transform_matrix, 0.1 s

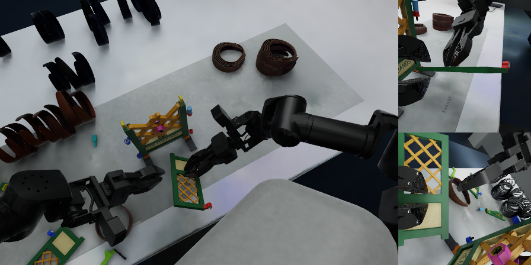R 336 -24 130, 0 89 -45, 84 -24 -49, 16. L 350 58 167, 2 -80 -60, -27 58 -77, 25. Camera 165 21 872, 34 -17 -93, -44 -90 0
right matrix: 0.549 0.836 -0.005 0.336 0.380 -0.245 0.892 -0.024 0.745 -0.491 -0.452 0.130; gripper: 0.016
left matrix: -0.961 -0.275 0.016 0.350 -0.178 0.576 -0.798 0.058 0.210 -0.770 -0.603 0.167; gripper: 0.025

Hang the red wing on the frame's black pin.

right matrix: 0.537 0.844 -0.007 0.336 0.390 -0.240 0.889 -0.019 0.748 -0.480 -0.458 0.131; gripper: 0.000
left matrix: -0.961 -0.275 0.017 0.350 -0.179 0.575 -0.798 0.058 0.210 -0.770 -0.602 0.167; gripper: 0.024
